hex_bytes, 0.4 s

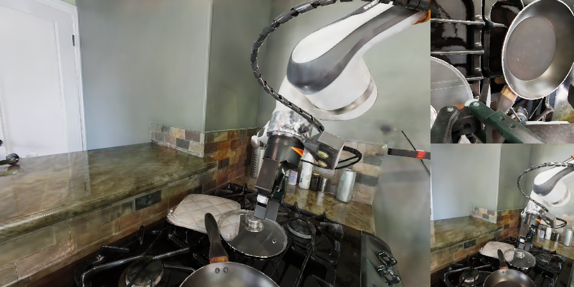R 113 206 321, -27 88 -39, -50 -47 -73, 88. Camera 400, 1 19 98, 100 -7 0

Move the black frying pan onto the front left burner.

done
